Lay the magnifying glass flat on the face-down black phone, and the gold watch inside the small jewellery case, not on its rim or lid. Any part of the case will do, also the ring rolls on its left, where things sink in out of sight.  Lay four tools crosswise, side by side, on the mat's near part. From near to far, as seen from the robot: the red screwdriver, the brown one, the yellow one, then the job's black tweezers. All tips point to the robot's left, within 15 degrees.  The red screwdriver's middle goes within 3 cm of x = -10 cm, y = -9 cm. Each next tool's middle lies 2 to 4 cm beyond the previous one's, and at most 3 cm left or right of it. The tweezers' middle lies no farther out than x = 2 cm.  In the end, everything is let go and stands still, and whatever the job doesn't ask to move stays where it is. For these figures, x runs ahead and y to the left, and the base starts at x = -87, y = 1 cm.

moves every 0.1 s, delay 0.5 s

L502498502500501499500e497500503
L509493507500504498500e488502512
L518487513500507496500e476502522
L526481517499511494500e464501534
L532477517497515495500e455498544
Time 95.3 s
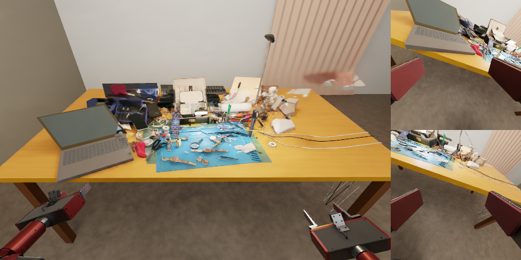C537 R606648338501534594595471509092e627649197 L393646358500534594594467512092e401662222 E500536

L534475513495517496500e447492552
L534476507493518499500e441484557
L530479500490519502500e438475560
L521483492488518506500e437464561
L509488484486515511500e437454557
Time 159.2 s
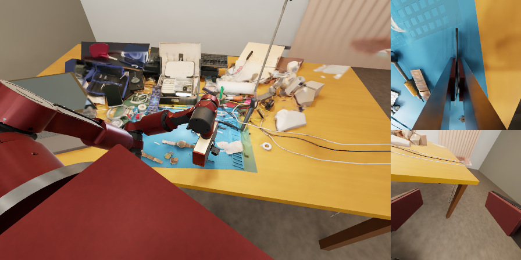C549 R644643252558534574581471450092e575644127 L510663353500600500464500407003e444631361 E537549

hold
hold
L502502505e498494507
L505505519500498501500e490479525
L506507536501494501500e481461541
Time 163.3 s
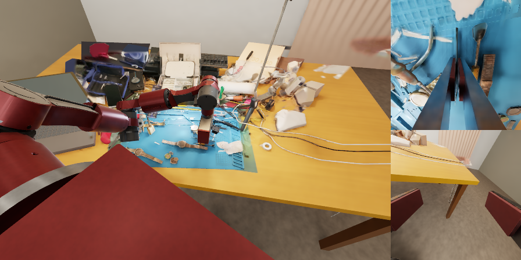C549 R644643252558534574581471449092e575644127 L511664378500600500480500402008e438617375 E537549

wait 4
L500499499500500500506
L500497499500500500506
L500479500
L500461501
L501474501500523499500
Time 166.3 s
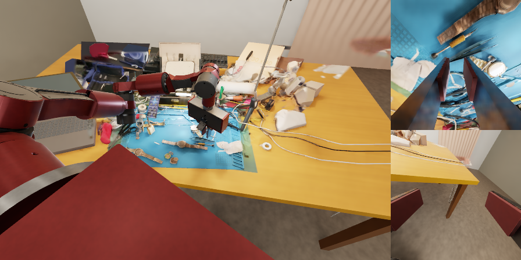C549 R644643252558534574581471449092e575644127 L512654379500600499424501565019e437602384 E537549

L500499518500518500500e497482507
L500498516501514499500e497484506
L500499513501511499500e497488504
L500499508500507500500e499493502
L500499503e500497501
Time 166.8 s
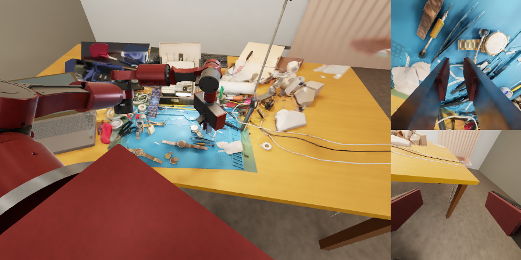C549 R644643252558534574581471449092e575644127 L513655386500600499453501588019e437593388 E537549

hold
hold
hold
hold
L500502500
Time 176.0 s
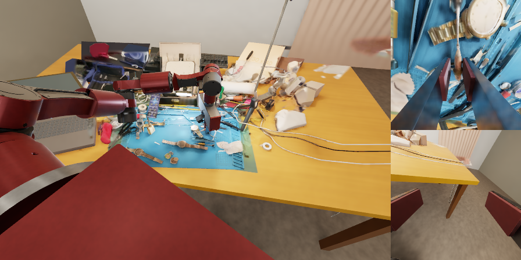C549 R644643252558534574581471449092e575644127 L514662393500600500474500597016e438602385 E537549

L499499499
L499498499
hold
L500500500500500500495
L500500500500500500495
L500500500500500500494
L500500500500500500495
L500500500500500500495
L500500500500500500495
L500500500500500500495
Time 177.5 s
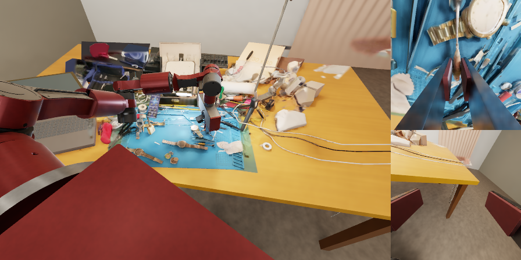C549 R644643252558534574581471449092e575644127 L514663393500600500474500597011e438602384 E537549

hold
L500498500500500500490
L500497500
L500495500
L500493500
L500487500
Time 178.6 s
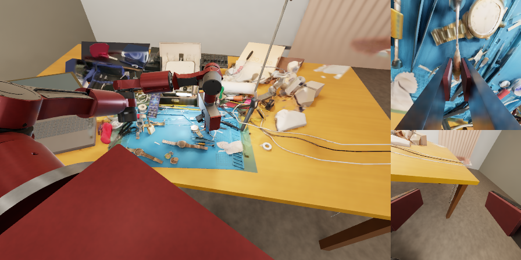C549 R644643252558534574581471449092e575644127 L514660392500600500475500597011e438602385 E537549

L500501500500451500490e509521486
L500501498500451500490
L500500499500451500490
L501500500500451499490
L501501499500451499490
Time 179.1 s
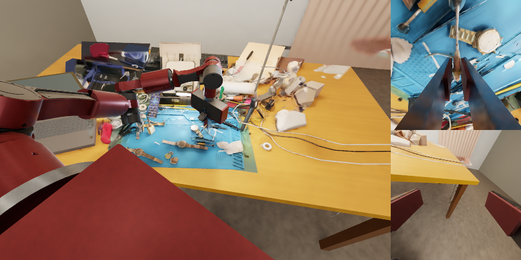C549 R644643252558534574581471449092e575644127 L514656393500600500421500561011e440604383 E537549

L500501499500451500490
L500500499500451500490
L501500499500451500490
L501501499499474500490
L501501499499496500490
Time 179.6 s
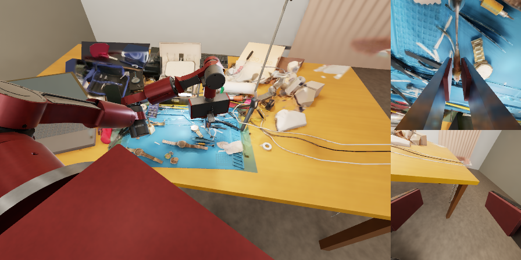C549 R644643252558534574581471449092e575644127 L514656393500600500405500468011e445613376 E537549

hold
hold
hold
L500499500e498500501
L500498499502498499490e494499504
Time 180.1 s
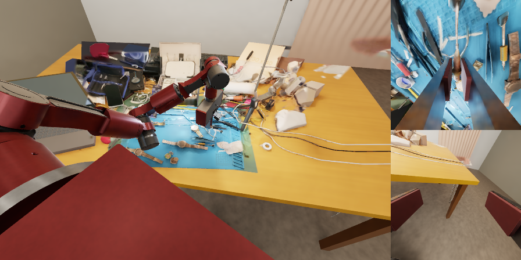C549 R644643252558534574581471449092e575644127 L515656392501600500450500413011e451620368 E537549

L500496497503496498490e488497507
L498495495503494498490e485494511
L497496492504493498490e481492513
L495498488503493498490e478491515
L491500483502492498490e476489515
L487502478501492499490e475488515
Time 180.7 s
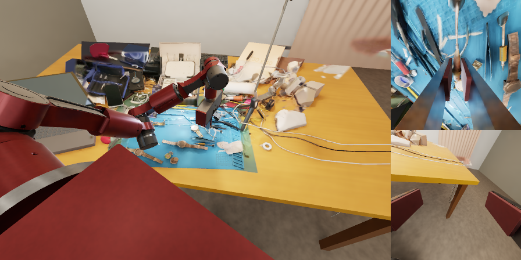C549 R644643252558534574581471449092e575644127 L515655392501600501453501412011e449619369 E537549

L483504474499492500490e475488514
L480506471498492500490e475487513
L477507470497493501490e476488511
L476507473496493502490e480489509
L478506476496494503490e484490507
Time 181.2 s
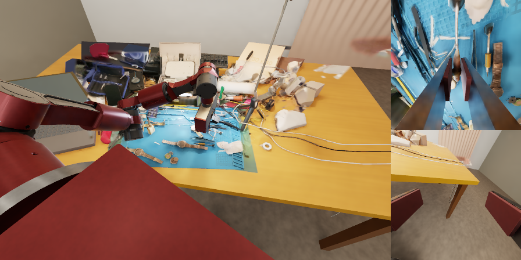C549 R644643252558534574581471449092e575644127 L512654385504600506467507406011e439615376 E537549

L482505481497496503490e488492506
L489503489498498501490e492495503
L496501496e496498501
hold
hold
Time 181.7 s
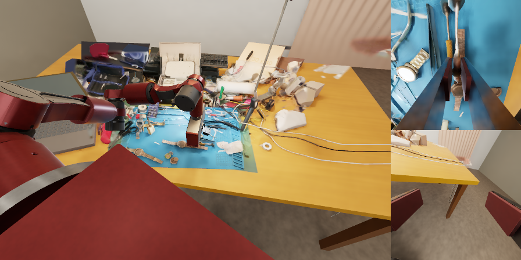C549 R644643252558534574581471449092e575644127 L501658369502600502481502402011e427609382 E537549

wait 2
L500501500
L500503500
L500503500e505520488
L500503500e506526484
L500505499500499501490
L500504500
L500503500e504516488
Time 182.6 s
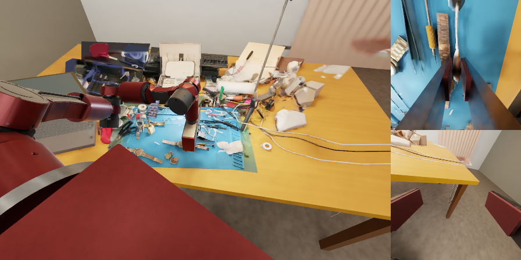C549 R644643252558534574581471449092e575644127 L497658365501600499484499401011e424608383 E537549

L500503500e505519486
L501504498
L500503499
L500503500
L500503500e503512490
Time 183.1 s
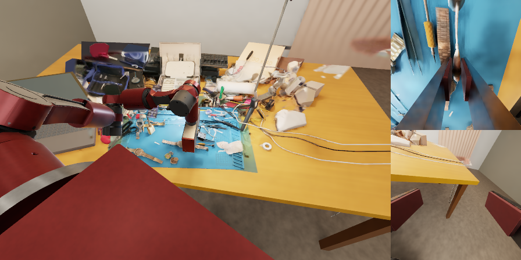C549 R644643252558534574581471449092e575644127 L497660366500600500485500401011e425614379 E537549

L500503500e503514489
L500504499
L500503500
L500500500
L500500500
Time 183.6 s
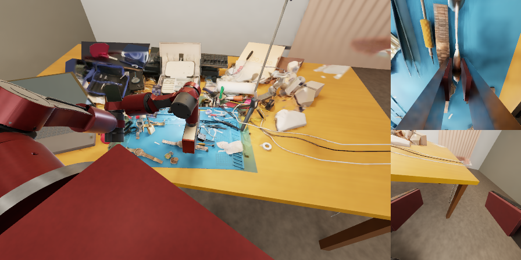C549 R644643252558534574581471449092e575644127 L497662366500600500485500401011e426619375 E537549

L500500500
L500499499
L500498499
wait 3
L499500500500500500514
hold
L500500500500500500494
L500500500500500500488
hold
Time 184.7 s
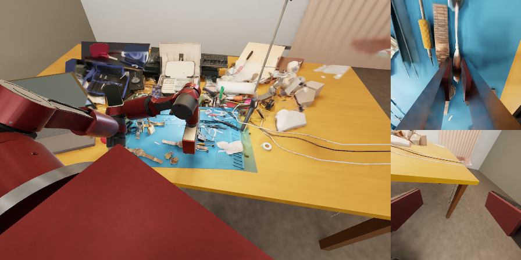C549 R644643252558534574581471449092e575644127 L497662366500600500485500401011e427622373 E537549

hold
hold
hold
hold
hold
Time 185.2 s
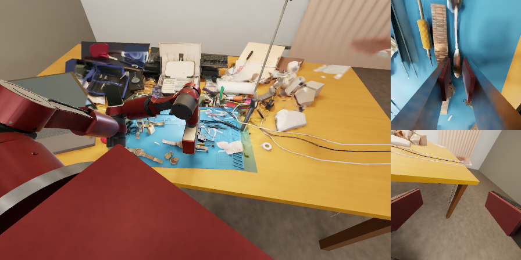C549 R644643252558534574581471449092e575644127 L497662365500600500485500401016e427622373 E537549

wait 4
L500499501
L500496500
L500493500
L501491500
L500480500e510498501
L500469500e515493504
L501480500500515500500
L501494501500530500500
L501499501500532500500
L500500500500532500500
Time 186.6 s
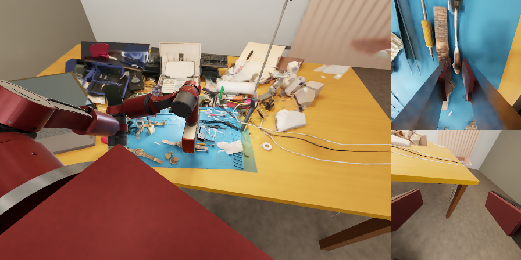C549 R644643252558534574581471449092e575644127 L496659365499600500485500401016e428621374 E537549

L500500500500517500500
Le501503498
Le501505497
hold
hold
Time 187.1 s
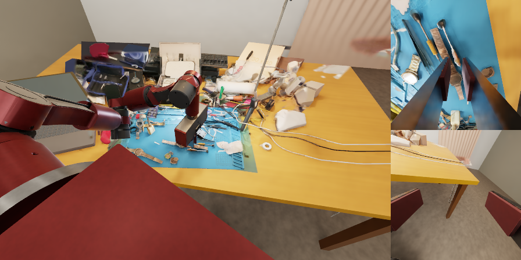C549 R644643252558534574581471449092e575644127 L497652365500600500445500416016e430616377 E537549

hold
L500500502e499500500
L502501509500503500500e498497502
L503503516500506500500e497495504
L504504523500508500500e496493505
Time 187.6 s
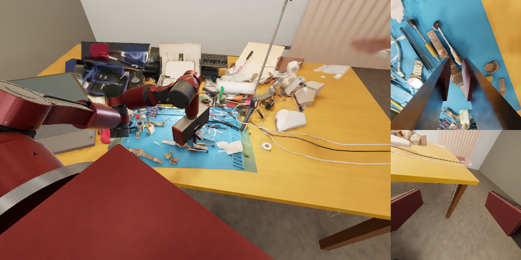C549 R644643252558534574581471449092e575644127 L497652365500600500438500421016e430615378 E537549

L504505529500510500500e496491506
L503505532500510500500e496490507
L502504535500510500500e496489507
L501504535500510500500e496489506
L500503533500509500500e497490506
L499502528500508499500e497492505
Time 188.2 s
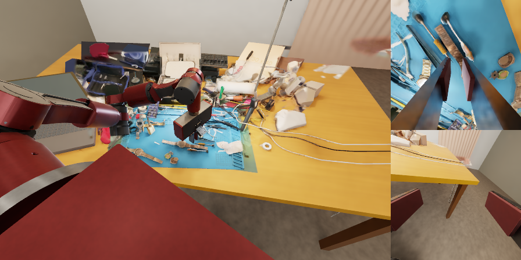C549 R644643252558534574581471449092e575644127 L499654373500600500430499429016e429613379 E537549

L499501522500506499500e497494503
L499501513e499496502
L500500504e500498501
hold
hold
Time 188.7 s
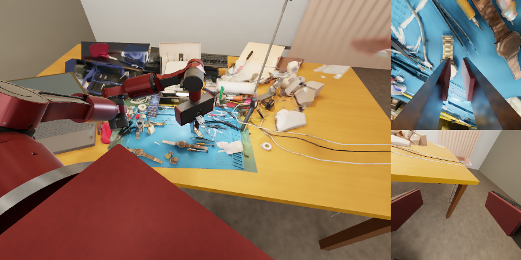C549 R644643252558534574581471449092e575644127 L500656390500600500417500444016e427608383 E537549

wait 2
L500501501500500500530
L501502501500500500530
L501503501500500500508
L501503500
L500503500
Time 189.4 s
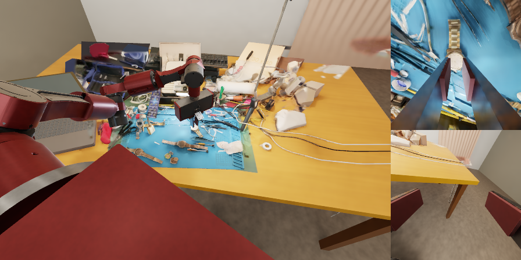C549 R644643252558534574581471449092e575644127 L499656395500600500415500447016e426606384 E537549

L500503501
L501503501
L501503501
L500504501
L500504500
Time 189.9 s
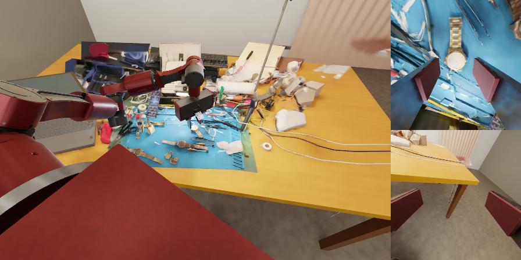C549 R644643252558534574581471449092e575644127 L500657396501600500415500447046e426606384 E537549

L500503500
L500503500
L500503500
L500503500
L500504500
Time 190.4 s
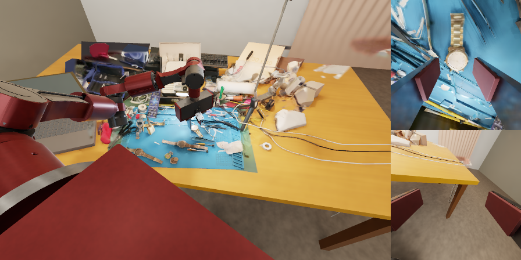C549 R644643252558534574581471449092e575644127 L500658397501600500415500447046e426607383 E537549

L500503500
hold
hold
hold
hold
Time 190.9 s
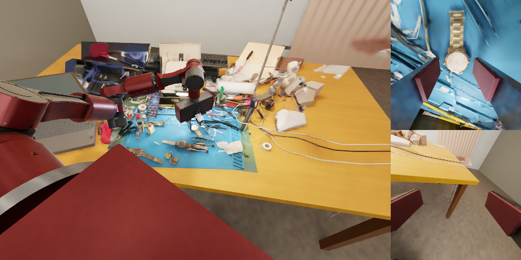C549 R644643252558534574581471449092e575644127 L500660396501600500415500447046e425608383 E537549

L500501500
L500502499
L500503498
L500502498
L500502499
L499503500
L500503500
L500503500
L500502500
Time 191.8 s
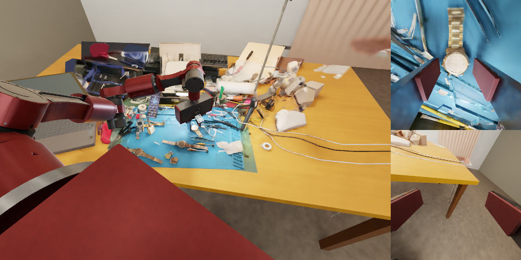C549 R644643252558534574581471449092e575644127 L499662396500600500415500447046e425608383 E537549

L499501499
L498501498
L497501498
L497500498
L498500499
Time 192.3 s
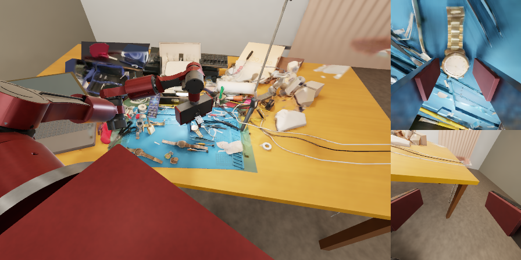C549 R644643252558534574581471449092e575644127 L499663396500600500415500447046e425609382 E537549

L499502500
L500503500
L500503500
L500503500
L500502500
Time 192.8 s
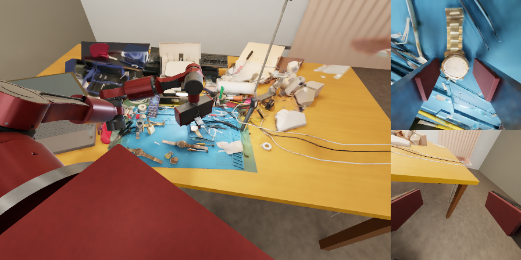C549 R644643252558534574581471449092e575644127 L499663395501600500415500448046e424610382 E537549

hold
hold
hold
hold
L501500500500499500460
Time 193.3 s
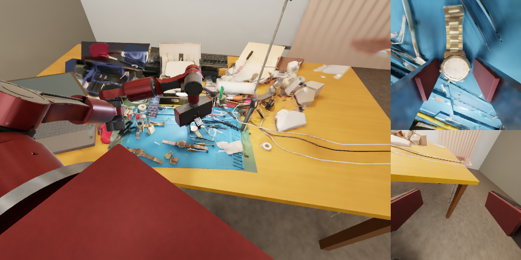C549 R644643252558534574581471449092e575644127 L499664395501600500415500447046e424610382 E537549

L501500501500499500460
L501500501500500500462
L500500500500500500462
L500500500500500500462
hold
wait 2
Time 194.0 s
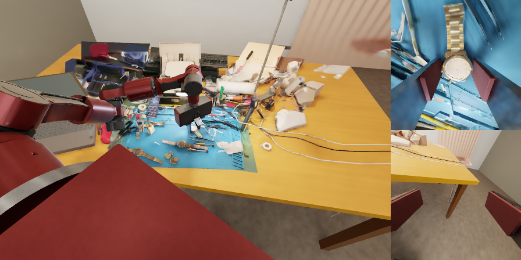C549 R644643252558534574581471449092e575644127 L499664395501600500415500447040e424610382 E537549

L500499500
L500497500
L500495500
L500494500
L500474500
L500454500
L497448505
L493449508
L484455515
L476460521
L474462524
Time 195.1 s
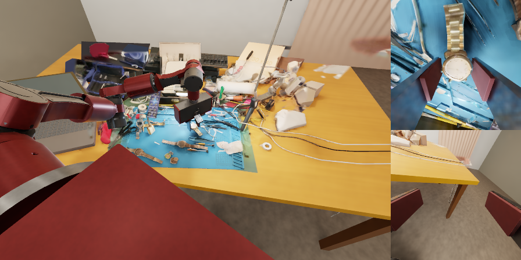C549 R644643252558534574581471449092e575644127 L499657395500600499415500447040e425607383 E537549

L474462525
L473462524
L473462524
L485478513
L497494503
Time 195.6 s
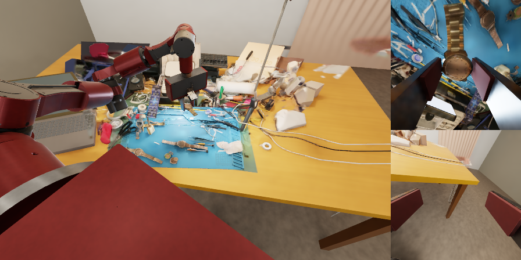C549 R644643252558534574581471449092e575644127 L491632402500600499415500447040e422593390 E537549

hold
hold
hold
L501501504500497500490e501500500
L502504517500488499490e503500500
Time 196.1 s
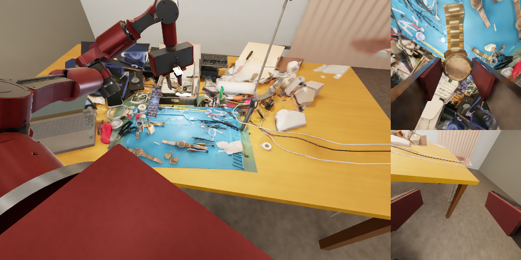C549 R644643252558534574581471450092e575644127 L479616413501600500416501446040e415582393 E537549

L502507532500478498490e506500500
L501511544500471498490e509500500
L496516550499467499490e511499500
L490519550499466500490e511499500
L485520546500467501490e510500500
L482521538500471501490e509500500
L484517527500479501490e507500500
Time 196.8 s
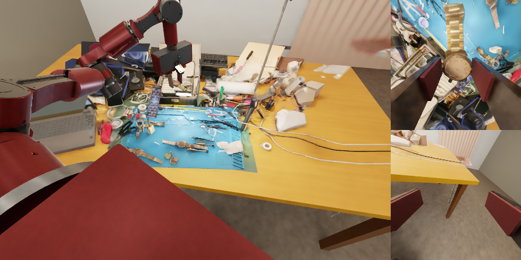C549 R644643252558534574581471449092e575644127 L480619422502600500431501428040e417582393 E537549

L490510515500488501490e505499500
L497504505500495501490e503499500
hold
hold
hold
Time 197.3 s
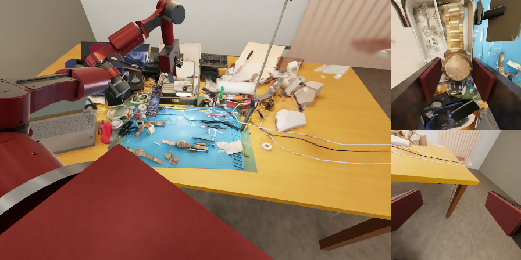C549 R644643252558534574581471449092e575644127 L473630446501600500483500401040e422582393 E537549

hold
L500501500
L500502500
L500503500
L500504500
L500503500
L500503500
L500503500
L500504500
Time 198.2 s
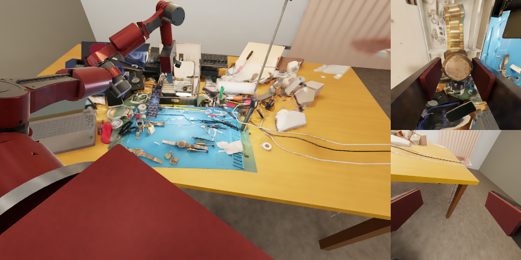C549 R644643252558534574581471449092e575644127 L472631449500600500491500400040e423582393 E537549

L500504500
L500503500
L501503500
L500503500
L500504499
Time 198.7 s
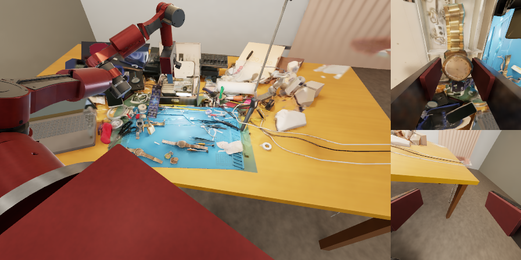C549 R644643252558534574581471449092e575644127 L472633449500600500491500400040e423583393 E537549

L500504500e503506498
L500503500
L501503499
L500504500
L500504500
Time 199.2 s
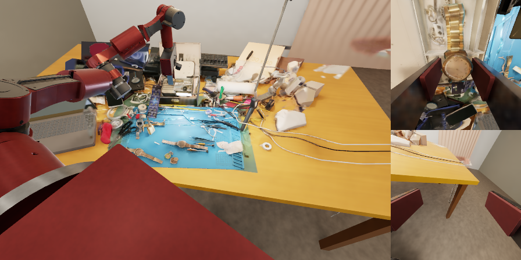C549 R644643252558534574581471449092e575644127 L472635449500600500491500400040e423584392 E537549

L500503500
L500503500
L500503500
L500503500
L500504499
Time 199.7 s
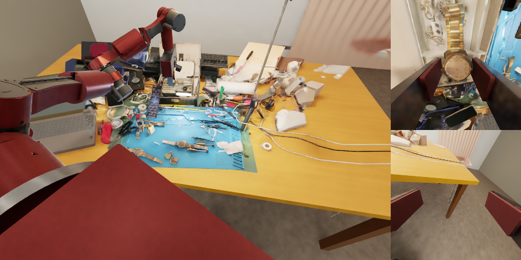C549 R644643252558534574581471449092e575644127 L472637449500600500492500400040e424585392 E537549

L500504499
L500503500
L500503500
L500503500
L501504500
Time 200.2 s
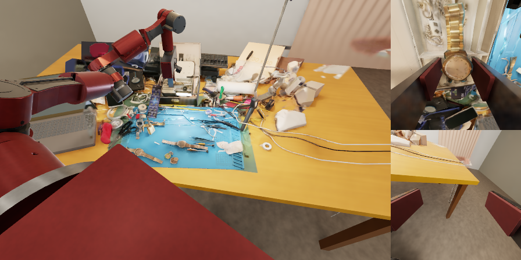C549 R644643252558534574581471449092e575644127 L472638449500600500492500400040e423586392 E537549

L500504500
L500503500
L500503500499501500490
L500503500
L500503500
